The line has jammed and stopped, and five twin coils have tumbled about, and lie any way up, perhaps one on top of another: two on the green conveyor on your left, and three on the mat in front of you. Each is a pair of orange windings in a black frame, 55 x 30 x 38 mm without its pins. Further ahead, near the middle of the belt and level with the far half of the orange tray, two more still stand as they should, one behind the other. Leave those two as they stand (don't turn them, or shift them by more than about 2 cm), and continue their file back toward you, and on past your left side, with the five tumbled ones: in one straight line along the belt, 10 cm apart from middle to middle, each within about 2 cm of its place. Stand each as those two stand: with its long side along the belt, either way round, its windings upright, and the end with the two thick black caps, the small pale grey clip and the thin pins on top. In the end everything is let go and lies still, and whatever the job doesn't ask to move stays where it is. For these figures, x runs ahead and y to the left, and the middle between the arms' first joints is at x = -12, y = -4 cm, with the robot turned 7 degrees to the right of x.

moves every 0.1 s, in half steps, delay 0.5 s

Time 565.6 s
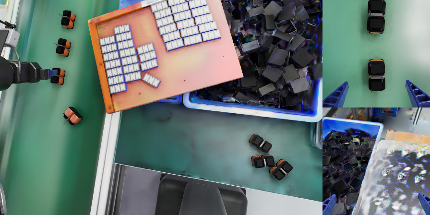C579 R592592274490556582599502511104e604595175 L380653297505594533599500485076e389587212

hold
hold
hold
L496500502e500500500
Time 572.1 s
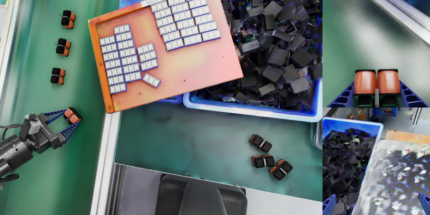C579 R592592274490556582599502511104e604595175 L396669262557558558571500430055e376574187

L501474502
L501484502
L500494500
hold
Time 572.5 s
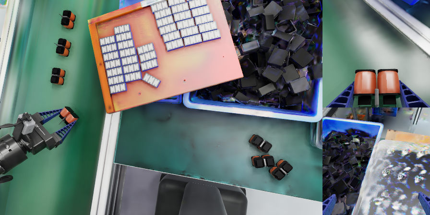C579 R592592274490556582599502511104e604595175 L396664262557558558571500430055e374568187

hold
hold
hold
hold
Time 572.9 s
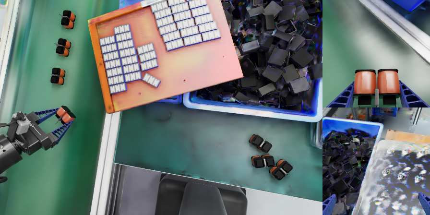C579 R592592274490556582599502511104e604595175 L396660262557558558571500429055e373564186

hold
L495490504504498514490
L492480506507494528490
L495472503506494531490
L497474499506496531490
L495476503504496531490
L495474503504496531490
L494472505503500534490
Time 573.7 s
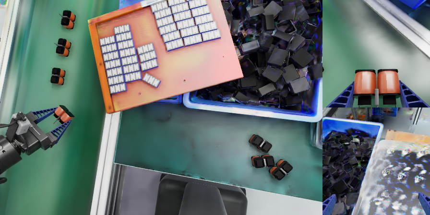C579 R592592274490556582599502511104e604595175 L394659263552561560572507431055e373561185

L491474504503500534490
L492474506502502537490
L491476504500502538490
L493478508497504537490
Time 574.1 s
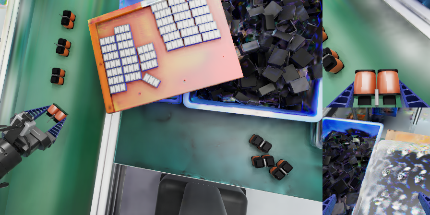C579 R592592274490556582599502511104e604595175 L392654264536568564571525434055e373551181

L490482507495504536490
L489486510491506537490
L488490508488508536490
L488496508488510535490
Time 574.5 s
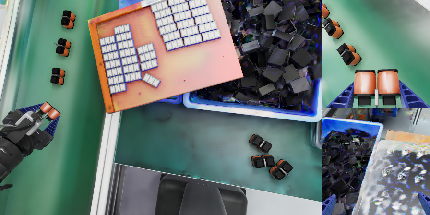C579 R592592274490556582599502511104e604595175 L389649265514575565560546435055e373546176

L487500506485510534490
L487506506481510531490
L486508509479510530490
L482512509477512531490
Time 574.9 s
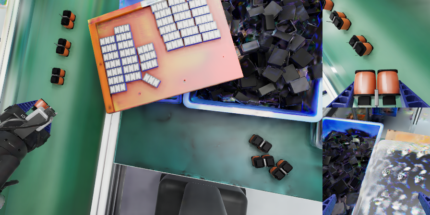C579 R592592274490556582599502511104e604595175 L386645267495579561544557430055e374542182

L482514509476512529490
L480520505474512525490
L478522506473512526490
L481522507472512524490
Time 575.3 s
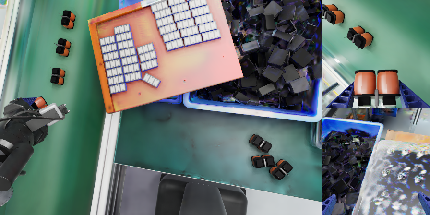C579 R592592274490556582599502511104e604595175 L384646268481583553528556422055e376537195

L482522509473512522490
L481524507472512520490
L481524507471512518490
L481522507470512516490
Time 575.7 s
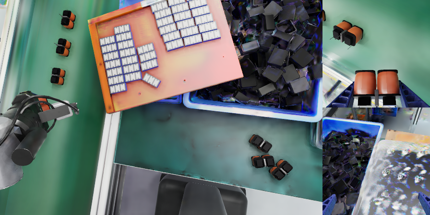C579 R592592274490556582599502511104e604595175 L381650269467586538508543410055e386533217

L479522508470512516490
L482522509477508513490
L486524509486506509490
L491526504494502505490
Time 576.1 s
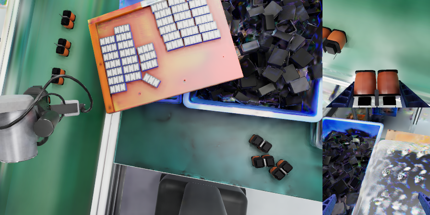C579 R592592274490556582599502511104e604595175 L379655270457588522494522403055e399533233

L495528503
L496526502
L496526502
L497522504
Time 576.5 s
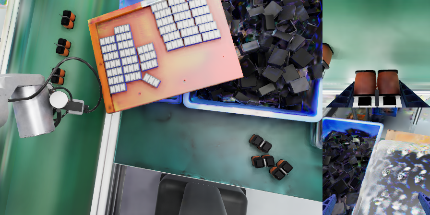C579 R592592274490556582599502511104e604595175 L376660270451586510486503401055e410537242

L497518504
L497512504
L497508504e489512496
L497504504501500502523e487508495
